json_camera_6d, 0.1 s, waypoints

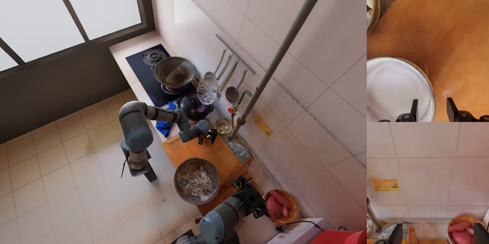R 297 265 752, 71 -13 69, 52 76 -39, 88. L 135 121 1424, 4 32 95, -23 93 -30, 40. Camera 1419, 0 -47 -88
{"right": {"position": [0.297, 0.265, 0.752], "rotation": [0.475, -0.633, -0.612, 0.520, 0.762, -0.386], "gripper": 0.088}, "left": {"position": [0.135, 0.121, 1.424], "rotation": [0.973, 0.205, -0.107, -0.228, 0.926, -0.300], "gripper": 0.040}}

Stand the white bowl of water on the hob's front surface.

{"right": {"position": [0.297, 0.265, 0.752], "rotation": [0.475, -0.633, -0.612, 0.520, 0.762, -0.386], "gripper": 0.088}, "left": {"position": [0.134, 0.122, 1.427], "rotation": [0.973, 0.205, -0.107, -0.228, 0.926, -0.301], "gripper": 0.040}}
